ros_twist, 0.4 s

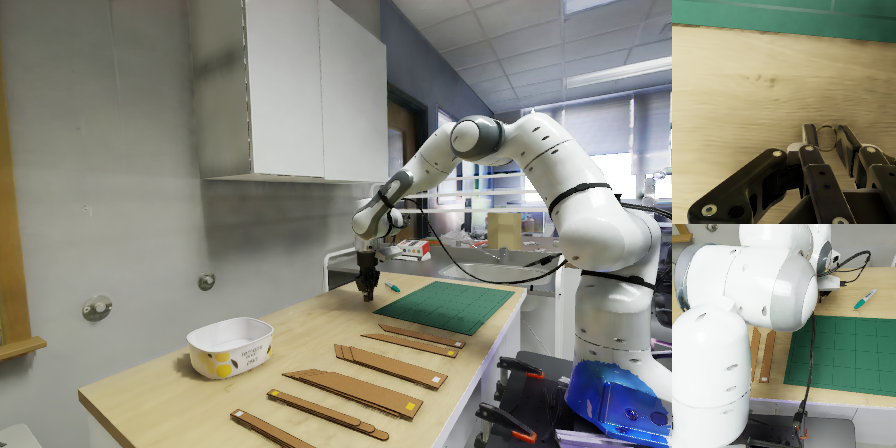R 644 -170 19, -1 1 -100, 0 100 1, 18. Camera 49 797 362, 60 -80 -7, -80 -60 -4

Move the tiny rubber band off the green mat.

twist: {linear: {x: 0.000, y: 0.000, z: 0.000}, angular: {x: 0.00, y: 0.00, z: 0.00}}
gripper: {position: 0.000}
